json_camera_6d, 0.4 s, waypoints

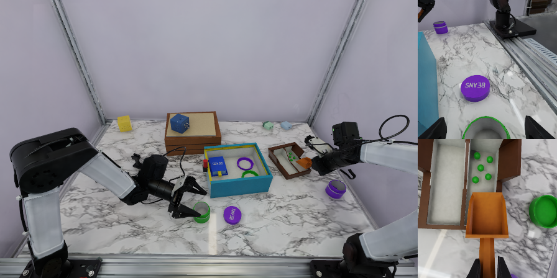R 410 104 767, -4 31 95, 92 -36 15, 14. L -29 208 648, 93 36 1, -24 66 -71, 77. Camera 658, 1 -76 -64
{"right": {"position": [0.410, 0.104, 0.767], "rotation": [-0.393, -0.879, 0.268, 0.919, -0.364, 0.154], "gripper": 0.014}, "left": {"position": [-0.029, 0.208, 0.648], "rotation": [0.262, -0.664, -0.700, -0.241, 0.657, -0.714], "gripper": 0.077}}

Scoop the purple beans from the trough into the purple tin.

{"right": {"position": [0.408, 0.110, 0.771], "rotation": [-0.378, -0.890, 0.256, 0.924, -0.347, 0.158], "gripper": 0.000}, "left": {"position": [-0.029, 0.208, 0.648], "rotation": [0.262, -0.664, -0.700, -0.241, 0.658, -0.714], "gripper": 0.077}}
